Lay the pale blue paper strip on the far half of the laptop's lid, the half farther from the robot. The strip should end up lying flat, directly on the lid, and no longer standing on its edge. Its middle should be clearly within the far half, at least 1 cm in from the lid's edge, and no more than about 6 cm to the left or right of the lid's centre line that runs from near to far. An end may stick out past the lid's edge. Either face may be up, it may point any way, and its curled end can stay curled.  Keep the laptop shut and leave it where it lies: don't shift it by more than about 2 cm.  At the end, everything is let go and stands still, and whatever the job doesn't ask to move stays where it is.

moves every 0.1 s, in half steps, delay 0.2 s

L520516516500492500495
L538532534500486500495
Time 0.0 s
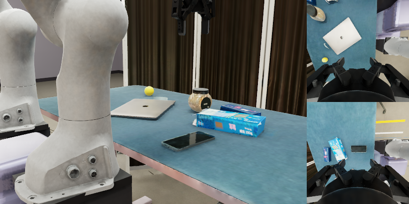C514 R526510458501600504424503435085e434429380 L445513552500600501422500437085e354428477

L551544542498484500500
L535526526500490500500
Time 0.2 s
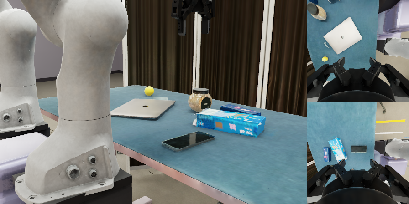C514 R526510458501600504424503435085e434429380 L447515554500600501425501434081e356426478

L533518524500490500494
L538522530500486500494
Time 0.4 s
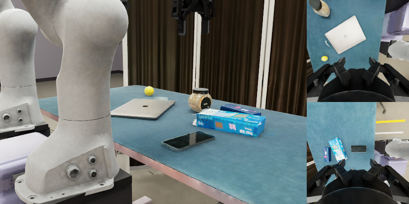C514 R526510458501600504424503435085e434429380 L453520559500600500429500430080e364423484

L549540542498484500500
L536528528500490500500
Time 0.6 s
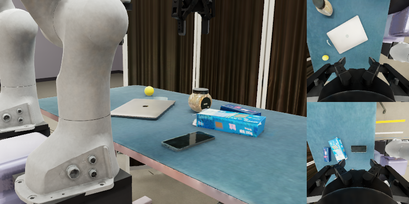C514 R526510458501600504424503435085e434429380 L456522562500600500433500426074e369422488

L533518524500490500495
L538520532500484500495
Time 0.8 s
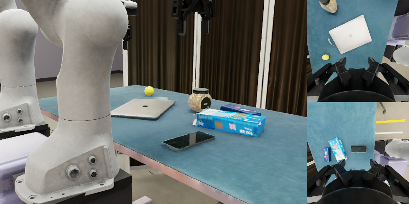C514 R526510458501600504424503435085e434429380 L460525565500600500435500424074e374421492

L552538544500484500500
L536530528500490500500
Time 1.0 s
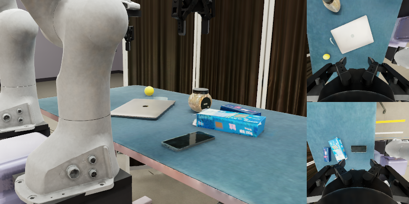C514 R526510458501600504424503435085e434429380 L464527568500600500440500420069e379420497

L533520524500490500495
L538520532500486500495
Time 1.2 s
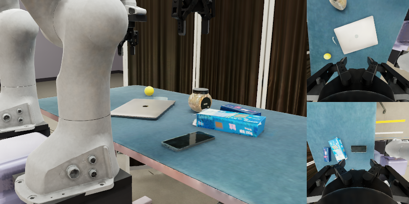C514 R526510458501600504424503435085e434429380 L469532572500600500444500417069e384420501

L552536544500484500500
L536528528500490502500
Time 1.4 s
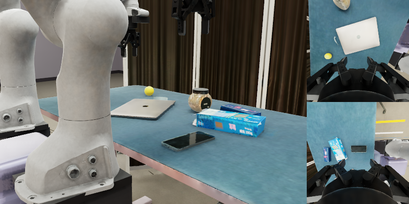C514 R526510458501600504424503435085e434429380 L471532574500600500447500415066e387421503

L531518524500490502495
L538520532500486500495
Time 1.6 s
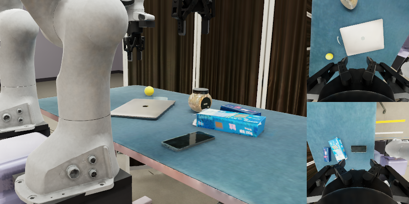C514 R526510458501600504424503435085e434429380 L477538579500600500452500412064e394422509

L552538544500484500500
L536530530500490500500
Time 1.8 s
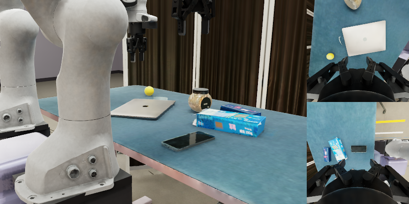C514 R526510458501600504424503435085e434429380 L480538581500600500457500410059e398424513

L531520526500490500495
L536522530500486500495
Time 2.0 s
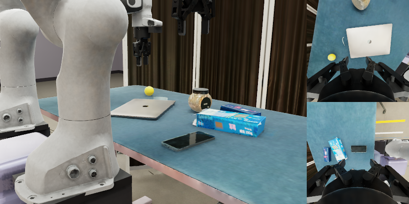C514 R526510458501600504424503435085e434429380 L485543586500600500460500408059e402425517

L549540540498484502500
L534532528500490502500
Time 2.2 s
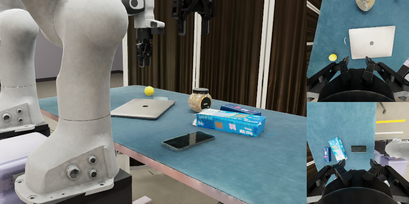C514 R526510458501600504424503435085e434429380 L487544587501600500464500407055e405427520

L531524526502490500495
L534526528500484500495
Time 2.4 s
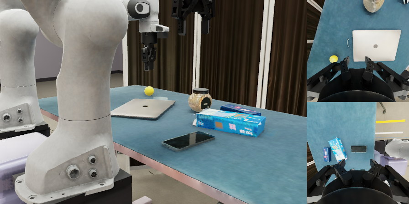C514 R526510458501600504424503435085e434429380 L491549591500600499469499405054e410430524

L545546541500484500500
L533536526498490500500
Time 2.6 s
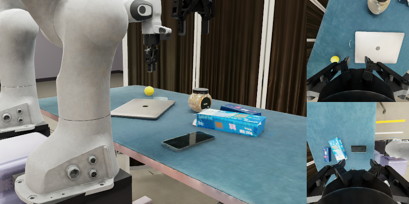C514 R526510458501600504424503435085e434429380 L494550593500600500474500404050e413432527

L526530519500490500495
L522532517500488500495
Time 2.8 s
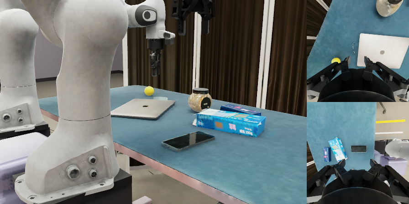C514 R526510458501600504424503435085e434429380 L499557598500600500479500402048e418437531

L527546523500490500500
L524542517500492500500
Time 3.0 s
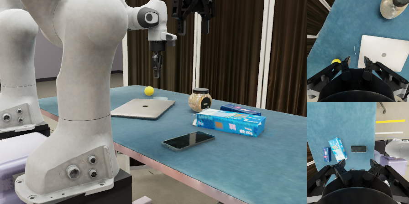C514 R526510458501600504424503435085e434429380 L501558599500600500483500402045e420439532

L513518510
L509514505500498500495
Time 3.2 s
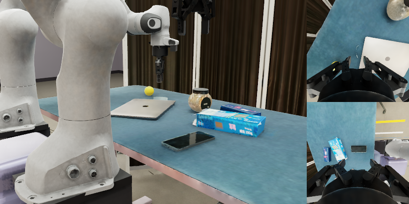C514 R526510458501600504424503435085e434429380 L504564602500600500487500401043e423443535

L504520503500498500495
L504524503
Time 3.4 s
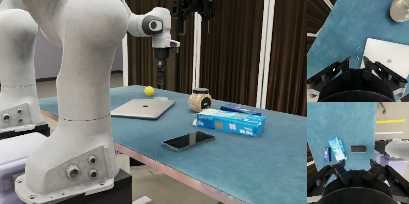C514 R526510458501600504424503435085e434429380 L505565602500600500487500401041e425444536

L504518502
L504512502
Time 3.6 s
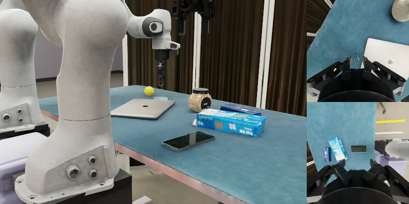C514 R526510458501600504424503435085e434429380 L505568602500600500488500401038e425445537

L504514503
L504516503
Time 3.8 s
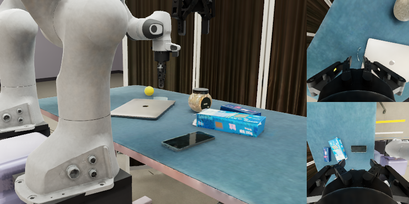C514 R526510458501600504424503435085e434429380 L505569602500600500488500401038e426446537

L502516502
L502508502
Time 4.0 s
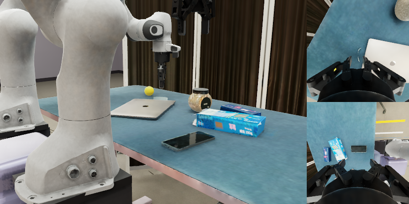C514 R526510458501600504424503435085e434429380 L505571603500600500488500401038e427447538

hold
hold
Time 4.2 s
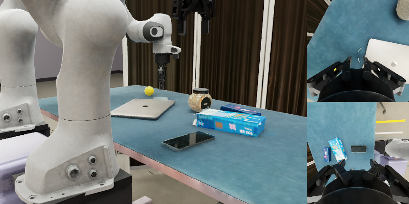C514 R526510458501600504424503435085e434429380 L505571603500600500488500401038e427447538

hold
hold
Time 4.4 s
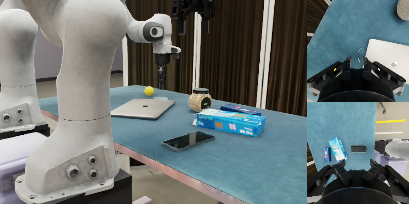C514 R526510458501600504424503435085e434429380 L506571603500600500488500401038e427448538

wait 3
L496518497498500500487
L491532495500498500487
L491536495500498500491
